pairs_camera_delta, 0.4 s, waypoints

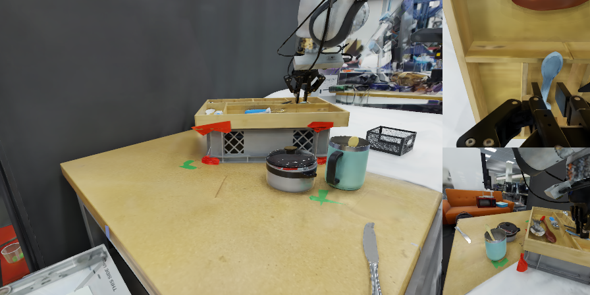R 284 -171 858, 7 78 62, -100 2 9, 23. Camera 304, -4 -94 -34

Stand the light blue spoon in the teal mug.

position x=-2 y=+14 z=+18 rotation rx=+0.9 ry=-0.4 rz=+0.6 grip=-1
